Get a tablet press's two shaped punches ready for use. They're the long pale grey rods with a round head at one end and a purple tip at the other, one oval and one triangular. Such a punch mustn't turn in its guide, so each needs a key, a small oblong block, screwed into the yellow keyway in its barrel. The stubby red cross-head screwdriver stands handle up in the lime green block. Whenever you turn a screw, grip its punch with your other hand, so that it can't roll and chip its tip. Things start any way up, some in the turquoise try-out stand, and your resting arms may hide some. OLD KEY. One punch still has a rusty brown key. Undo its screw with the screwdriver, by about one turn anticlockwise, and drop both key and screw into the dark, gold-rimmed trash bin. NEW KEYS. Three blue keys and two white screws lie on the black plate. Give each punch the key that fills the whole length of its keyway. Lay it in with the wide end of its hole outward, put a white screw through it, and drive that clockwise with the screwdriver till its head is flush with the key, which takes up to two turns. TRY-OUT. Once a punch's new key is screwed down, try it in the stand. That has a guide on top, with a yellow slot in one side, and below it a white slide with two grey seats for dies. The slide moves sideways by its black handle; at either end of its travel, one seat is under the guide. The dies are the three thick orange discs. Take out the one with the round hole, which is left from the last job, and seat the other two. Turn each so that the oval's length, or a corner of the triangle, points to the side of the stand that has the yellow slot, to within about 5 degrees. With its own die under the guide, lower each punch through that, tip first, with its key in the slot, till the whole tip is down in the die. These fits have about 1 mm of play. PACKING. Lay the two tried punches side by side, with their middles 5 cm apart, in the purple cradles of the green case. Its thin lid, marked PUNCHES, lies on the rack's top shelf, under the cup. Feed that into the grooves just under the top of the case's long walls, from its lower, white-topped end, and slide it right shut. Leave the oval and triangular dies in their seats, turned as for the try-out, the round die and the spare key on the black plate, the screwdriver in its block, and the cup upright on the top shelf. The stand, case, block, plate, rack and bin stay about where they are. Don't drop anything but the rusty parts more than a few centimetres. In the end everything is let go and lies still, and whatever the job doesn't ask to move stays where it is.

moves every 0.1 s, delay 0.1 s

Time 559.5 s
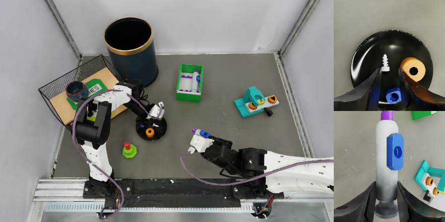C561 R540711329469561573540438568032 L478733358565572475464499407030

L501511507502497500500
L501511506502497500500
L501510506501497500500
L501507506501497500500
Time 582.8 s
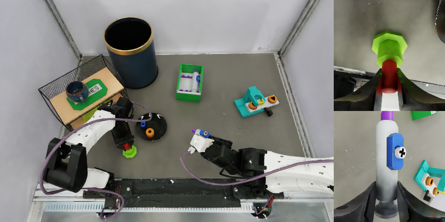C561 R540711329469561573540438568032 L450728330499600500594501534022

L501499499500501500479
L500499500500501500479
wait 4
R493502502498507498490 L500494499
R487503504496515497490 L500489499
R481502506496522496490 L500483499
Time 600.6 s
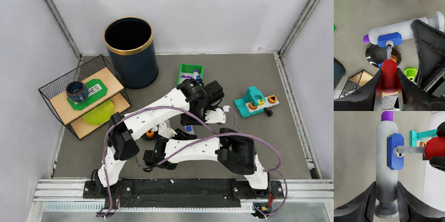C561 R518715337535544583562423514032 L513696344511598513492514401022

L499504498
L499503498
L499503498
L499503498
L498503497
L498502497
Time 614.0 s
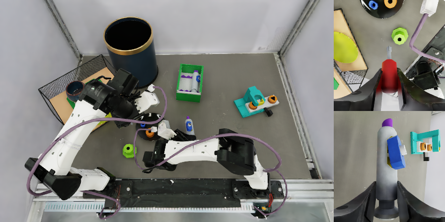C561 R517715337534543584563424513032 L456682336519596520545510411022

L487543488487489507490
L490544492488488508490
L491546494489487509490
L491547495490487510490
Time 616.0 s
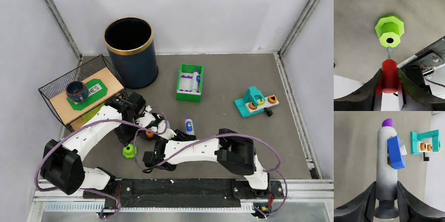C561 R518715337534543584563424513032 L450714330499600500562501422022

L497510495496498503490
L497510495496498503490
L497508496496498503490
L499505498498499502490
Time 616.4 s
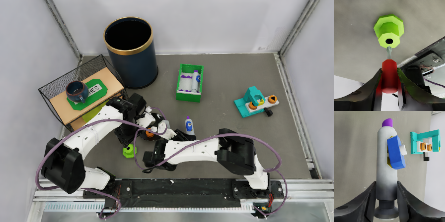C561 R518715337534543584563424513032 L450716329497600497563500423022

hold
hold
hold
hold
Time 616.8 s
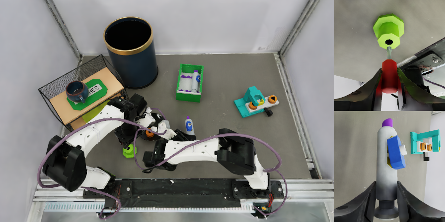C561 R518715337534543584563424513032 L450717329496600497564500423022

L502501500
L503502502
L503502502
L503502502
L502501501
hold
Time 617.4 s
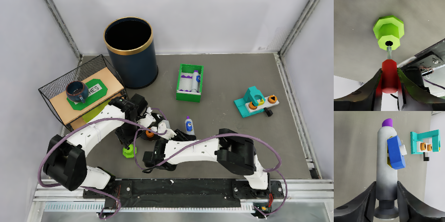C561 R518715337534543584563424513032 L450717330496600497564500423022

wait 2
L501503501
L501505501
L501507501
L501509500
L501506500
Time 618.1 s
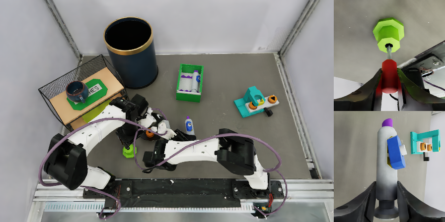C561 R518715337534543584563424513032 L450719330496600497564500423022

L501504501
hold
hold
hold
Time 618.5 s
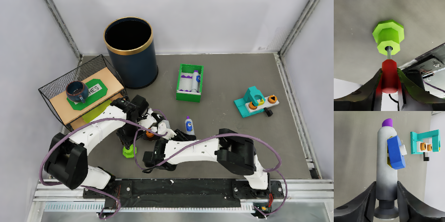C561 R518715337534543584563424513032 L451720330496600497564500423022

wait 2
L499506499
L499511500
L499514500
L501510501
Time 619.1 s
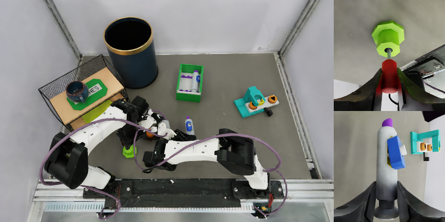C561 R518715337534543584563424513032 L450723329496600496564500423022

L501508502
L501507502
L501509502
L500510502
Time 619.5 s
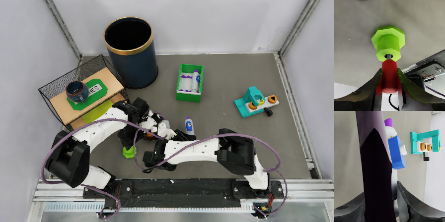C561 R518715337534543584563424513032 L451725330496600497564500423022

L501510502
L501506502
L501503502
L501501502
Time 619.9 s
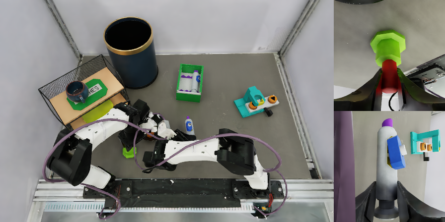C561 R518715337534543584563424513032 L451727330496600496564500423022

hold
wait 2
L500500501500500500518
L500500501500500500518
L500500501500500500518
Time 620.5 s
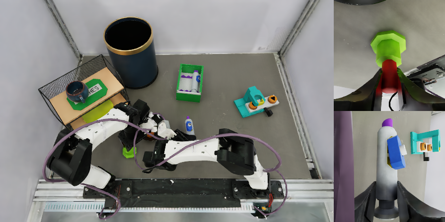C561 R518715337534543584563424513032 L451727330496600497564500423037

hold
hold
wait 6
R501497501499494500490
R503494501499488501490
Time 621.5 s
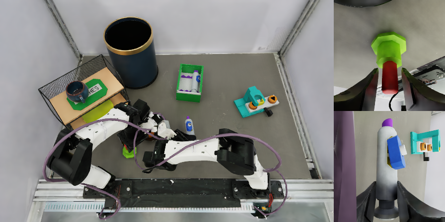C561 R518715337534543584563423514032 L451728330496600497564500423039

R504491502499483502490
R499487505499480504490
R493488507500478504490
R490490507501477504490
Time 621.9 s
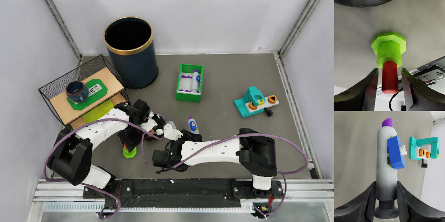C561 R524711337517546587560425528032 L451728330496600497564500423039

R488492507501477503490
R487492506500477504490
R485491506499477504490
R484492505498477505490
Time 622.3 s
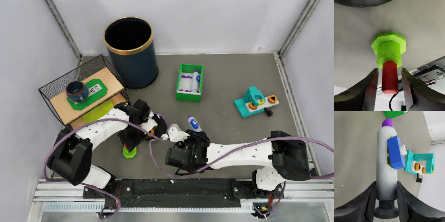C561 R526708337502545589553424538032 L451728330496600497564500423039

R483492504497476505490 L501484501
R483492504497476506490 L501469501
R480494502497480506490 L501470501
R479494502497481506490 L508466501500502495500
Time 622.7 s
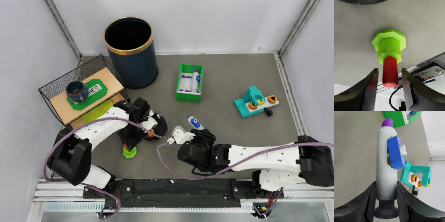C561 R529706339486546587545424547032 L452722332497600498564500423039

R478494501497480507490 L514465497498504492500
R480496501497482507490 L517466498497505491500
R482493501497480508490 L528467500496508485500
R480489501497479508490 L535472498494511482500
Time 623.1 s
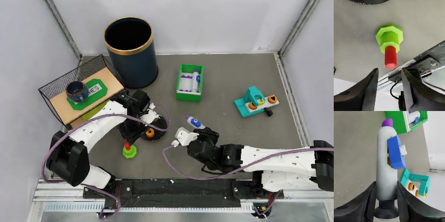C561 R530704339476548584538425554032 L455713334502600499562498422039

R479491500497480508490 L532479495494511484500
R479490500498479508490 L537479497493513482500
R477490499498478509490 L540478497493514481500
R477491499498479509490 L537480498494512482500
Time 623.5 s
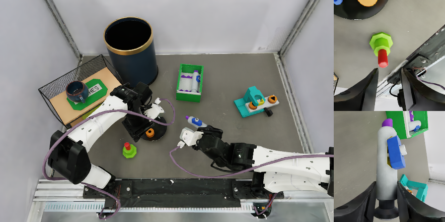C561 R532703340465550579530426560032 L463707335515599493553486417039

R477487499498478509490 L540477499495513480500
R476485499498476510490 L541475497495513479500
R476487498498478509490 L537477498495512481500
R477487497498477508490 L540475498496513479500
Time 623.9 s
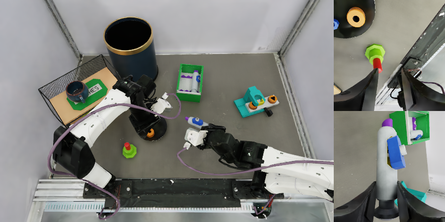C561 R533701341455551573525428565032 L473700337529595489542477412039

R477488496498474507490 L542475497495514478500
R477489495498476507490 L537478496495513481500
R478485496499475509490 L541475498496514479500
R477484495499473509490 L542474497496515478500
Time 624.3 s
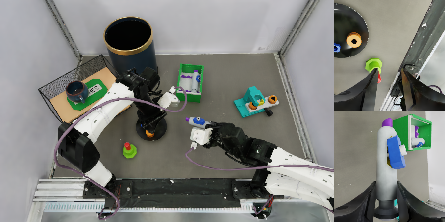C561 R535700342447553567517429569032 L482695338541590483529469409039

R475485494499475509490 L537477496496512480500
R475485495500480509490 L541476496496514478500
R472484494501484509490 L543475496496515476500
R471482494502486510490 L537478496497513479500
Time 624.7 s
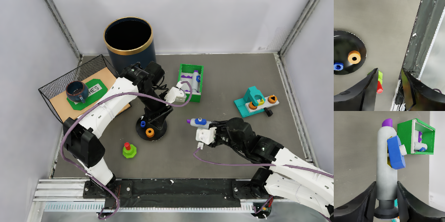C561 R536701341440555558508432573032 L491690340552582477515464408039

R473481497503489510490 L541477497497513477500
R474480499503490510490 L543477496497514475500
R475480500503491510490 L551475499497516471500
R477480501504493510490 L553477500498517470500
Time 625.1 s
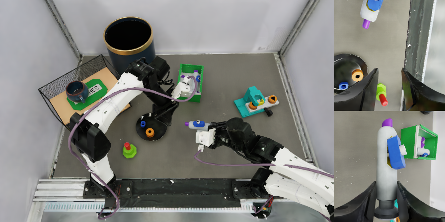C561 R534702340437556554505433574032 L501686341562572469500461408039

R481479502504495510490 L542481499498514475500
R486478503505497509490 L539483499499513476500
R491482504504498507490 L535484498500512477500
R495487504503500504490 L535485499501511477500
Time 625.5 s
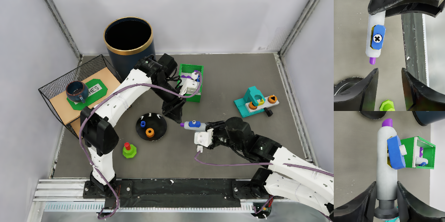C561 R529698340431550552505432573032 L510684342569561461484460410039

R499494502 L533486498501510479500
R502499501 L527490498501508482500
R503502500 L522492498501506485500
R503503500 L518495497500505487500
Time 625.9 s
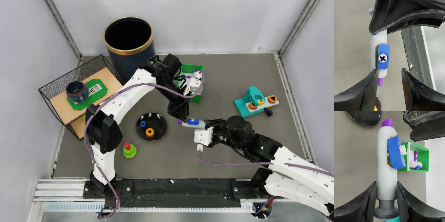C561 R528696340429547552507431572032 L516684343573554458476463410039

R503503500 L515498496499505489500
R503503500 L514502494498505490500
R502503500 L513504493498505491500
R502503500 L512504493498504492500
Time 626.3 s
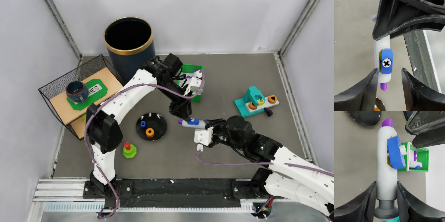C561 R528696340429547553507430572032 L517685344574552458473465410039

R502503499 L511501493498504492500
R502503499 L510497494498504492500
R502503499 L509495493498504492500
R501503499 L509495493498504493500
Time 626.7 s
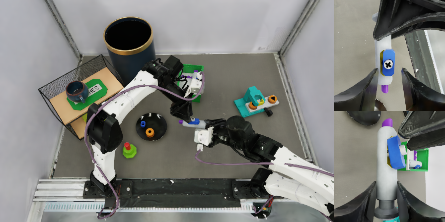C561 R529696340430547553507430572032 L518687344574552457473465410039

R501502499 L508495493498504493500
L507496494498503494500
L505497495498502495500
L503499497499501497500
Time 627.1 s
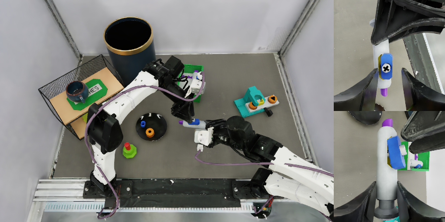C561 R529696340430548553507431572032 L520686342576547455469465412039

L501498499
L500498500
L499498500
hold
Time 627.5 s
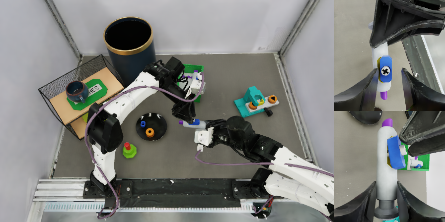C561 R529696340430548553507431572032 L520686342576546454467465412039

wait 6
L500502502499500501500
L501504504
L502505504
L502507503
L503510502
L503511502
L504513500498500502494
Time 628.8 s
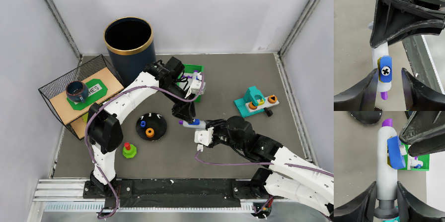C561 R529696340430548553507431572032 L521686342576546454467466412039

L504515499498500502494
L504514498498500502495
L503513499498500502500
L503509501
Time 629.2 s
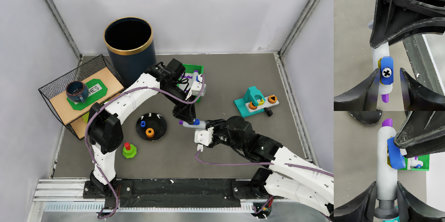C561 R529696340430548553507431572032 L521689341576546453466465412034

L502506501
L502506501
L502506501498499502500
L502506501498499502500
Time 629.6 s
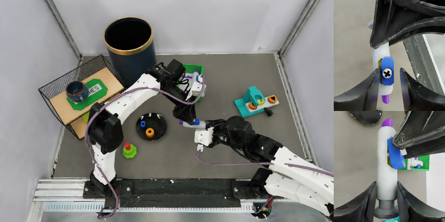C561 R529696340430548553507431572032 L521688342576545453466466412034

L501506501
L501506501
L500504501
L499502500
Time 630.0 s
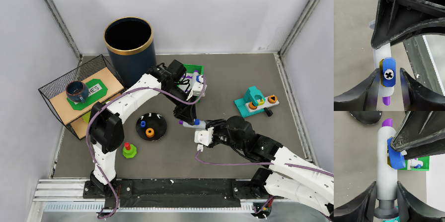C561 R529696340430548553507431572032 L522690342576546453468464413034

hold
hold
hold
hold
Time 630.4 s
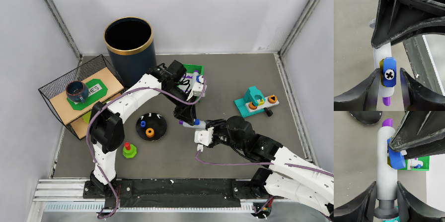C561 R529696340430548553507431572032 L522690342575546453468463413034

hold
L499500500501500500466
L500500501501500500466
L499499500500500500477
L499499500500500500480
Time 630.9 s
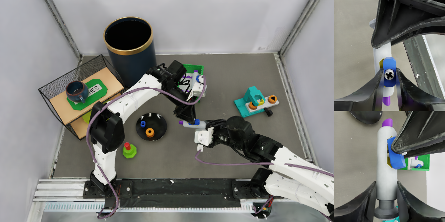C561 R529696340430548553506431572032 L522690342575546453468463413020

L499499500500500500480
L499499500500500500480
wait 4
L499497500503499501490
L499494501506499501490
L499494501511497503490
L499494501515496504490
L499494501519495505490
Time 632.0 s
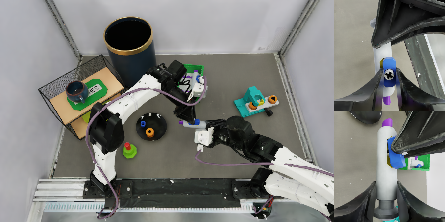C561 R529696340430548552506431572032 L522690342575551457469470410020

L499494502520495505490
L500495503519494505490
L500495504519493505490
L501496506520493504490
